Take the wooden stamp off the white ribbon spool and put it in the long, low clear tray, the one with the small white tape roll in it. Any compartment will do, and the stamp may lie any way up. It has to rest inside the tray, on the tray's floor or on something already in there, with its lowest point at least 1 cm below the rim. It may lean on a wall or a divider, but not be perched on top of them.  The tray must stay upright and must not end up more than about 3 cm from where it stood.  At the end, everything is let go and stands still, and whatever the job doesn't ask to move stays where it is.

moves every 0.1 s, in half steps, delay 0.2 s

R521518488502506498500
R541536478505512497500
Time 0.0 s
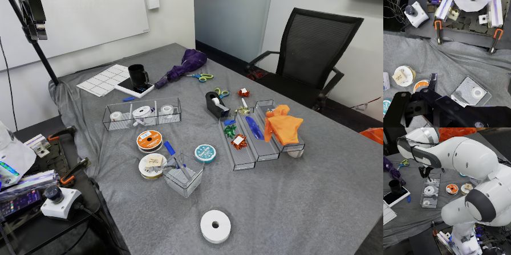C543 R385554402496595469430520568088e310480333

R544538474505512497500
R556546465503518496500
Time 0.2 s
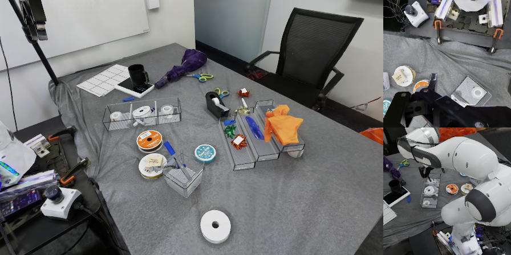C543 R386555402496595469430520569088e310480333

R565550462503520495500
R574554460505524495500
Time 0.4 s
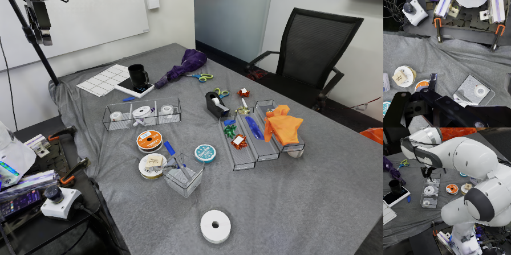C543 R389558400496596471432519571088e310480334

R558542467503520495500
R558544465505522495500
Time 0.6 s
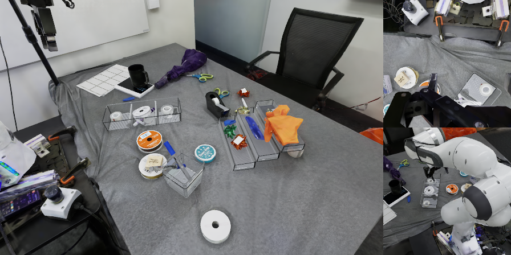C543 R393561398495596472435518574088e311479335

R560546465506524493500
R570554459506526493500
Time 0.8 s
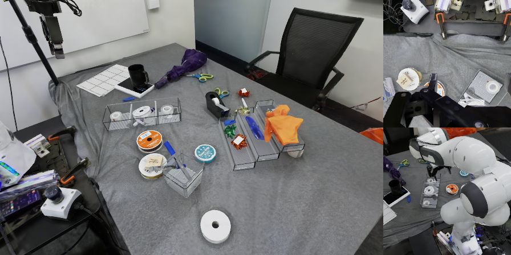C543 R397565395494596474439517578088e311479337

R556544465503522495500
R559548463503524495500
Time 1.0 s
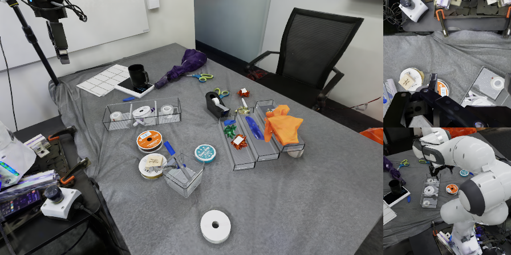C543 R401568393494597476444516581088e312478338

R563550464504526493500
R572554460506530493500
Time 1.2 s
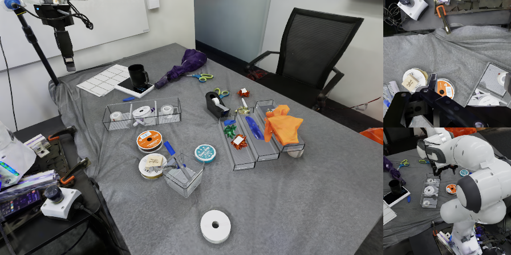C543 R405572391494597478448515584088e314477340

R557544463503524495500
R559546461503526495500
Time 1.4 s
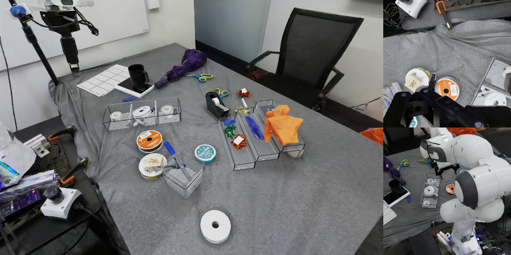C543 R410575389494598480453515587088e316476342

R563550462506528493500
R570556459506530493500
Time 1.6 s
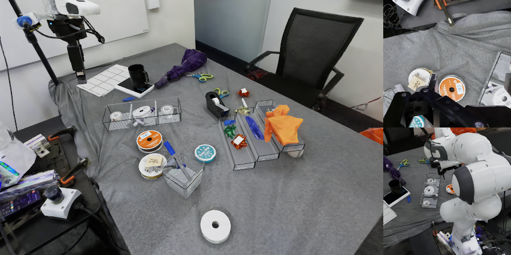C543 R414579387494598483459513590088e318475343

R557548463503524495500
R557550463503524495500
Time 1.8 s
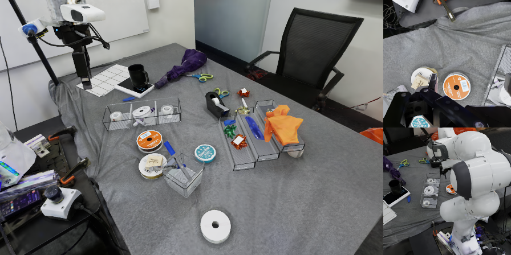C543 R418582385494599485465512593088e321474345

R561552461503526495500
R568558459506530493500
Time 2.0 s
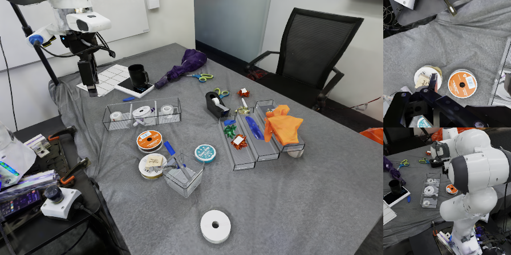C543 R422586382494599487470510595088e325473347

R557548463503524495500
R557552463503526496500
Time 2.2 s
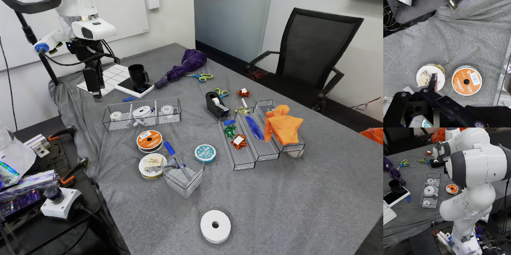C543 R426590380495599490476509597088e329472349

R561554463503526496500
R571558462505528495500
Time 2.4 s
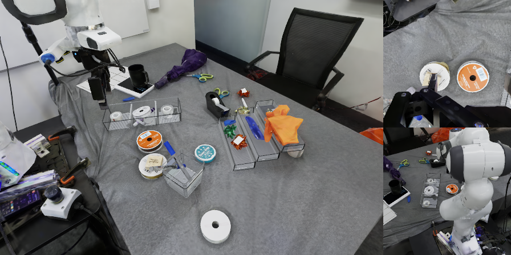C543 R430594378496600492482507598088e333471350

R560546467503524496500
R562550468504524499500
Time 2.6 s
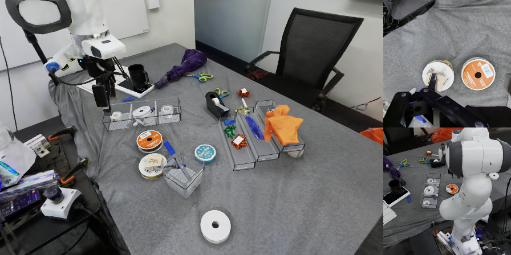C543 R433598375497600493487506599088e337471351

R565554471507526497500
R572560468507528497500
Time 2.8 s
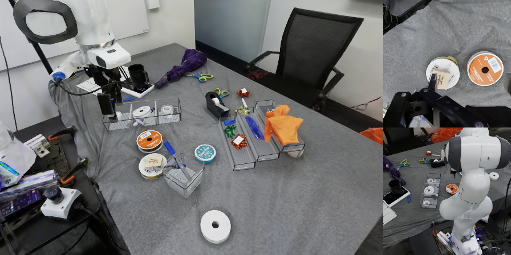C543 R437602373498600494493506600088e343470353

R559550471505522497500
R559556469504520499500
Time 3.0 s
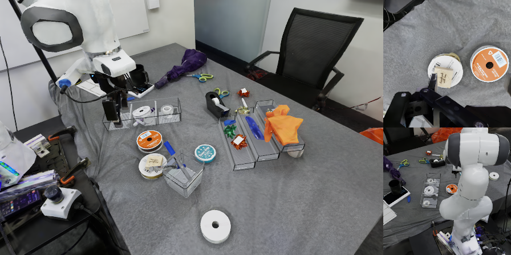C543 R441605371498600496498504600088e348471354

R561558470504518499500
R564558468504516499500
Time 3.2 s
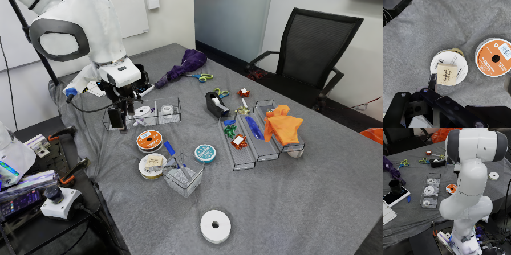C543 R445609369499600498503502600088e354471356

R557554469502514498500
R551548472502508500500
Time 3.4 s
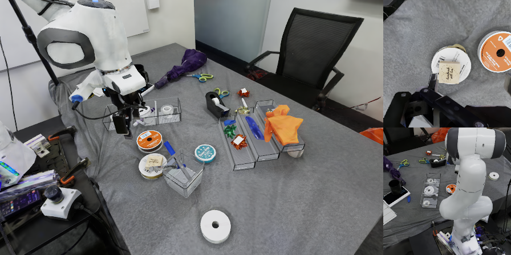C543 R448613367500600499508501600088e359472357

R544540476
R539534479
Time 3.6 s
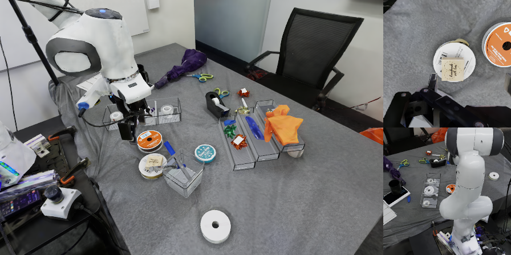C543 R452617365500600499512501599088e365474358

R534526483
R528522483
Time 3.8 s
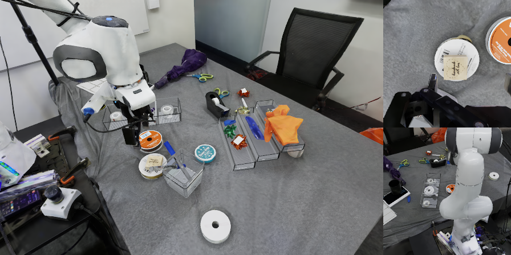C543 R454620364500600500514500599088e369475359

R524518484
R523516486
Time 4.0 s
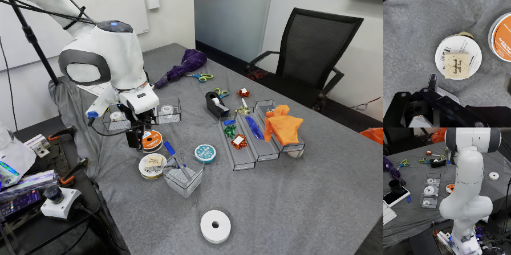C543 R456622363500600500514501599088e372476360

R521516486
R521516486
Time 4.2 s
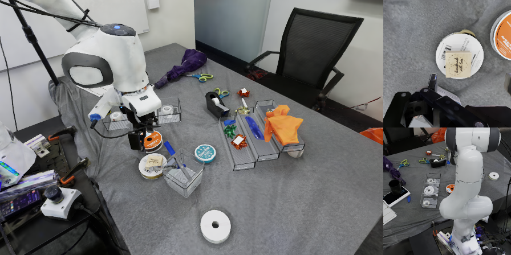C543 R457624363499600499514501599088e374477360

R518512490
R514508491
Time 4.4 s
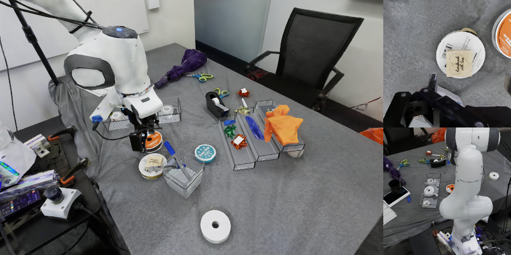C543 R458625362499600499514501599088e375478361

R512502492
R509500494
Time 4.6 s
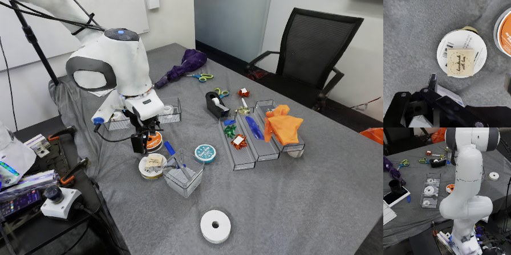C543 R459626362499600499514501599088e376478361

R509498494
R509498494
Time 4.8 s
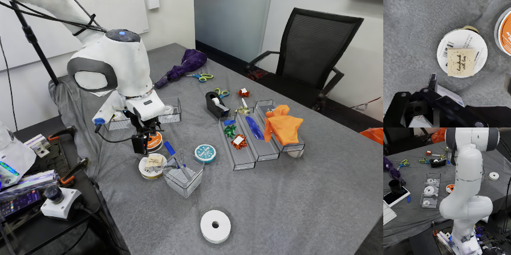C543 R459626362499600499514501599088e377478361

R507500493
R505500497
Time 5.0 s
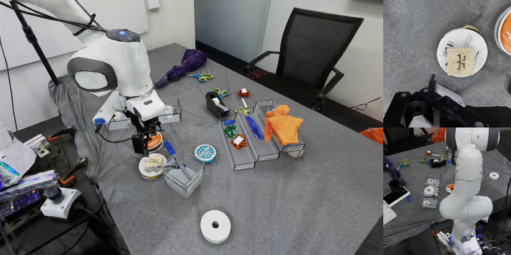C543 R459626361500600500514501599088e377478361

hold
hold
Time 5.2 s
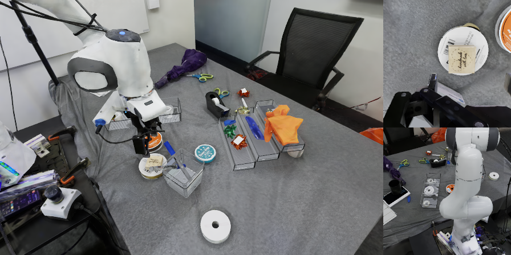C543 R460626361500600500513500599088e377478361

hold
hold
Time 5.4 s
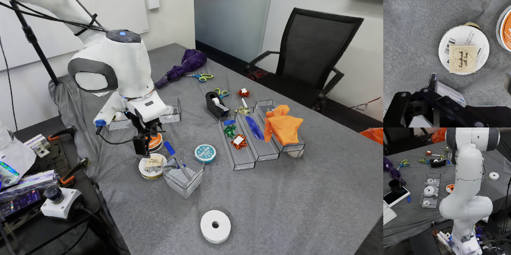C543 R460626360500600500513500599088e377479361

hold
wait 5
R496526497500498500492
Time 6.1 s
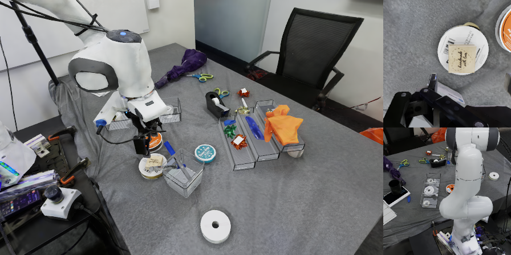C543 R460626361500600500513500599088e377479361

R497554495500496500492
R497552493500496500494
R500564492
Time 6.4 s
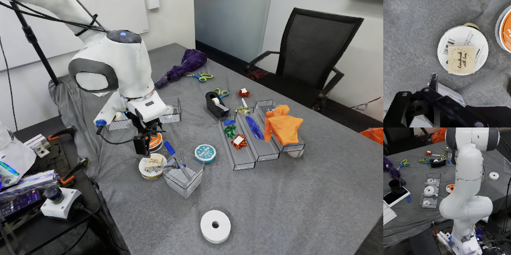C543 R460627361500600500513500599083e378479361

R502564492
R505558495498496498500
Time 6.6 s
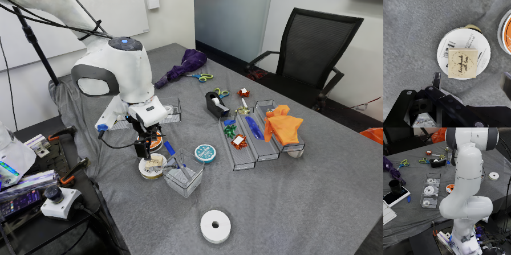C543 R459631361499600500512500599080e381481362

R507552495
R507536495
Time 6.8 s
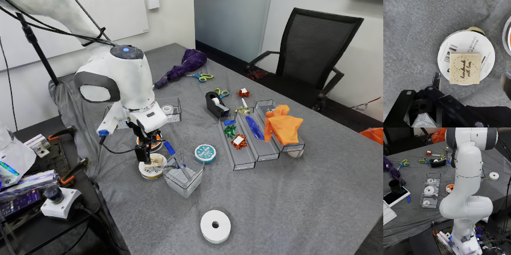C543 R459635361499600500512500599081e384482362

R509530496
R509524496
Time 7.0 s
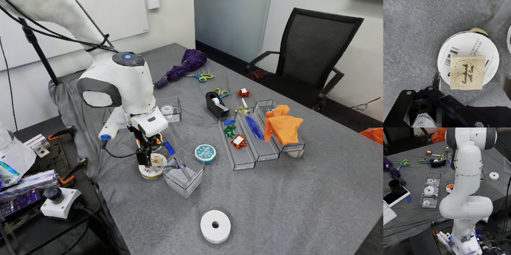C543 R459639360499600500511500599081e387484363

R509522498
R507524497
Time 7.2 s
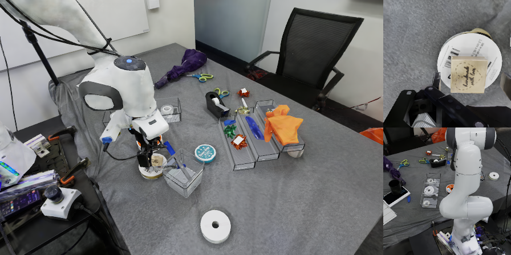C543 R459641360498600500511500599081e389485363

R507524497
R505524497
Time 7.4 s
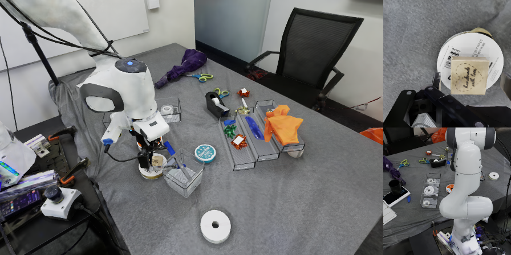C543 R459642360499600500511500599081e390486363

R507522495
R507516495
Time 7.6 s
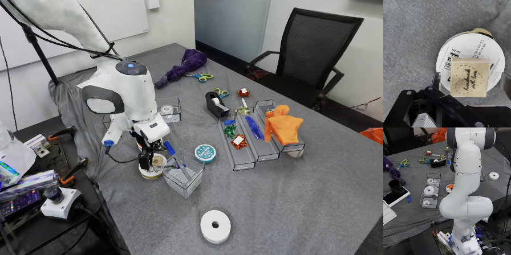C543 R459644361499600500511500599081e391487364

R507510495
R507504497
